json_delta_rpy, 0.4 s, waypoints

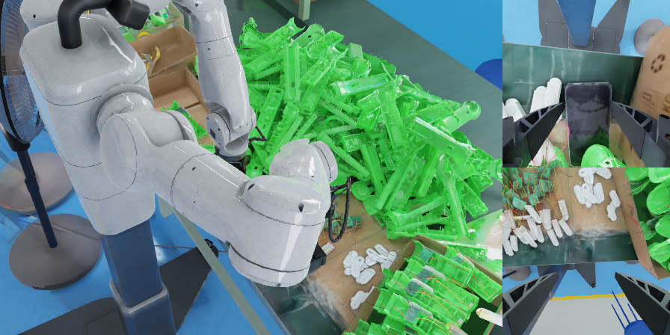R 234 -290 178, 0 0 -100, -7 -100 -1, 89. L 283 43 20, 0 4 -100, -8 100 4, 83. Camera -205 -829 1141, 37 59 -71, 85 -53 0

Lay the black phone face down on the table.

{"right": {"position": {"x": -0.1, "y": 0.1, "z": 0.1}, "grip": 1.00}, "left": {"position": {"x": 0.5, "y": 0.9, "z": -3.7}, "rotation": {"roll": 0.1, "pitch": -0.1, "yaw": 0.0}, "grip": 0.95}}
